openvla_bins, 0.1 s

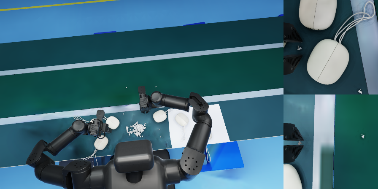R 27 130 1266, 2 37 93, 99 -12 3, 9. L -263 276 1228, 2 37 93, 100 6 -5, 28. Camera 1270, -2 -37 -93

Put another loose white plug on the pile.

125 137 123 128 127 125 0 128 129 132 128 128 128 65
